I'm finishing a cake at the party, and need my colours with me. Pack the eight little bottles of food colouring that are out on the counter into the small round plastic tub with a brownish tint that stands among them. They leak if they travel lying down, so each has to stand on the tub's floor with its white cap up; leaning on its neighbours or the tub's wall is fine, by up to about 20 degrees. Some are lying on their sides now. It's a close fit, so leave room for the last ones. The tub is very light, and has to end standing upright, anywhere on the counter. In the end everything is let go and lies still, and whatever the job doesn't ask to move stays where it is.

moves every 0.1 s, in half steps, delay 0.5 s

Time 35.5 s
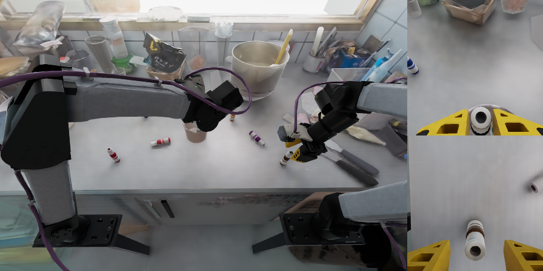C552 R570617323462593498497501600041 L487595358473548584595501530015

hold
L501514502502500499490
L503526501
L503544505
L504564509
L504582513
L506594517
L504598518498500505490
L502594517496500506490
L502576513
L500564509
L498554505
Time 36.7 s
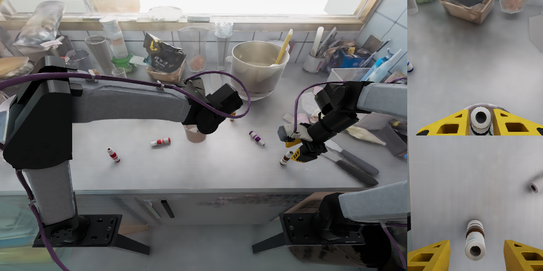C552 R570617323462593498497501600041 L488599359474547584595498530015

L495550503496502506490
L494550501496502506490
L491550500495502507490
L492546502495500507490
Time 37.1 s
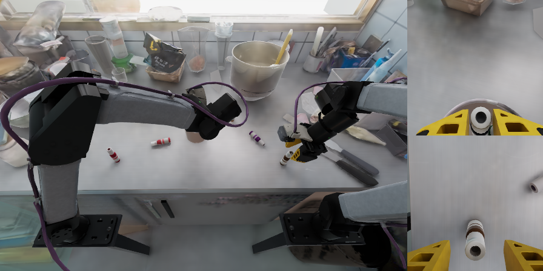C552 R570617323462593498497501600041 L489606361473547584595499531015

L494544501495500507490
L494540501496500506490
L495528498
L499512498
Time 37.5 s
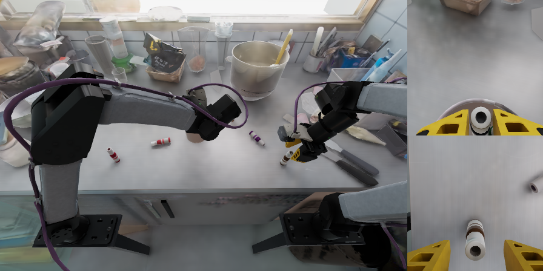C552 R570617323462593498497501600041 L489607361474547585595498530015

hold
hold
hold
hold
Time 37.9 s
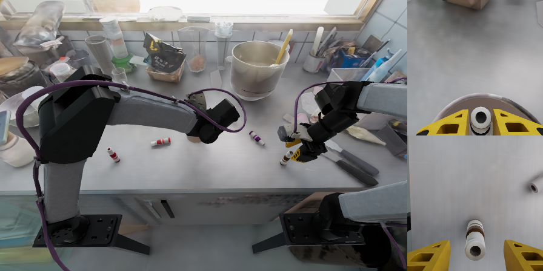C552 R570617323462593498497501600041 L488612361473547584595501531015

R502500499500500500468 L500500500498500501514
R502500499500500500468 L500500500498500501508
R502498499500500500483 L500498500500500500506
R502498499500500500494
R502488499500500500494 L502484499
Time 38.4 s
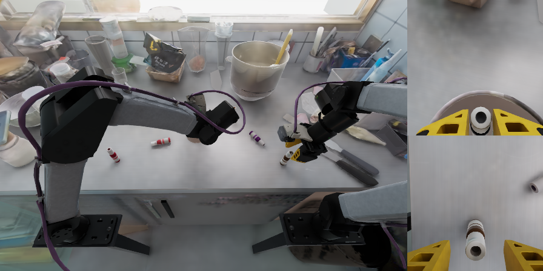C552 R570617323462593498497501600041 L488613361473547584595501530015

R500480500500500500494 L502468499
R501450502 L500434500
R502420508 L502398499
R476382525506504499490 L472392485492484488500
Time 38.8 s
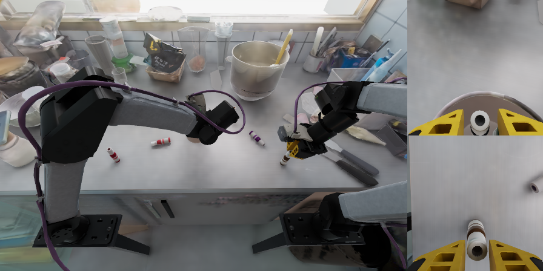C552 R570617323462593498497501600015 L488613362473547584595501531023

R450362531506508499490 L442396468485466478500
R415366535504512500490 L397410443477452471507
R396380537503520501490 L364426426473446468507
R383408543498524501490 L341444411472446469510
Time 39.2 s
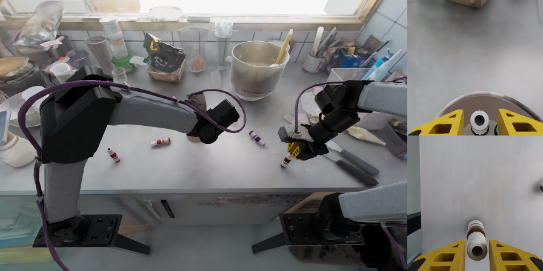C552 R570615321462592494497505600015 L488612362472548583595503530023

R378428555496528500490 L336454402473446471506
R374446566496530500490 L337472397472448474508
R373452573499532498490 L344484398473450476505
R370460576504532498490 L349496400474452475500
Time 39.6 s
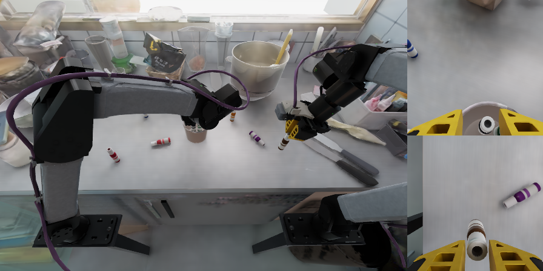C552 R560596327462593499495499600015 L483602359466557575590497543027

R368468580506530499490 L352500401474452475500
R367480583508530498490 L360510404473452473500
R364490586508530498490 L365520406473452471500
R377504580509530500490 L389534414473454471500
